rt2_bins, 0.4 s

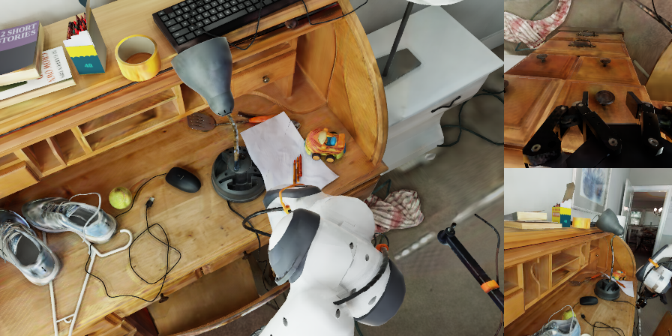R 436 -390 45, 32 -8 -94, -16 98 -13, 61. Camera 32 -61 1311, 46 -16 -87, -33 -94 0

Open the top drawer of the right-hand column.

0 128 128 128 128 129 128 236
